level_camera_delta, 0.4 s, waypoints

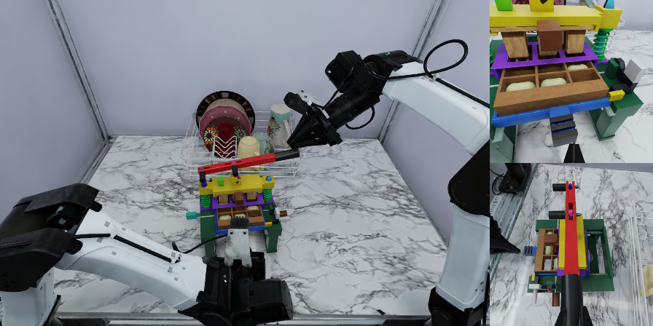R 121 357 500, -76 64 -10, -12 0 99, 9. L 9 536 344, 14 33 93, 99 -9 -11, 0. Camera 652, 1 64 77, 100 -2 0

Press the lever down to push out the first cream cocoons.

R504527505499501500500 L499500500500501501500
